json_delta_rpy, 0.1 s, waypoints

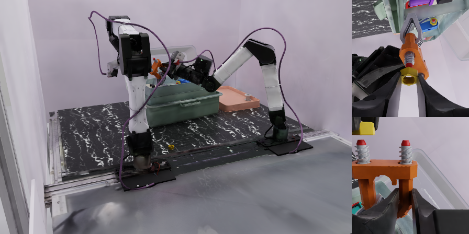R 370 89 289, 63 71 31, 31 -60 74, 17. L 338 180 309, 31 -54 -79, 95 18 25, 21. Camera -919 553 583, 86 -35 -37, -38 -93 0

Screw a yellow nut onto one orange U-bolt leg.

{"right": {"position": {"x": -2.2, "y": 0.3, "z": 2.4}, "rotation": {"roll": 0.4, "pitch": -0.4, "yaw": 0.0}, "grip": 0.00}, "left": {"position": {"x": 2.2, "y": 1.4, "z": -5.2}, "rotation": {"roll": 0.5, "pitch": -0.1, "yaw": 0.2}, "grip": 0.00}}
